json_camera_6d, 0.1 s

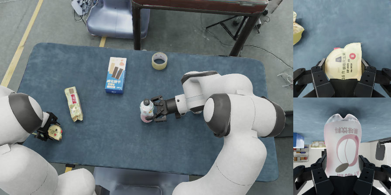R 2 74 1164, -95 24 19, 13 89 -43, 60. L -468 173 1172, 29 50 82, -28 86 -42, 61. Camera 1162, 1 -44 -90
{"right": {"position": [0.002, 0.074, 1.164], "rotation": [0.276, 0.386, 0.880, 0.133, 0.891, -0.433], "gripper": 0.060}, "left": {"position": [-0.468, 0.173, 1.172], "rotation": [0.915, 0.110, -0.389, -0.283, 0.861, -0.423], "gripper": 0.061}}

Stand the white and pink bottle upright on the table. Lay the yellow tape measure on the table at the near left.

{"right": {"position": [0.002, 0.074, 1.164], "rotation": [0.276, 0.387, 0.880, 0.133, 0.891, -0.433], "gripper": 0.021}, "left": {"position": [-0.468, 0.173, 1.172], "rotation": [0.914, 0.111, -0.390, -0.285, 0.860, -0.423], "gripper": 0.027}}
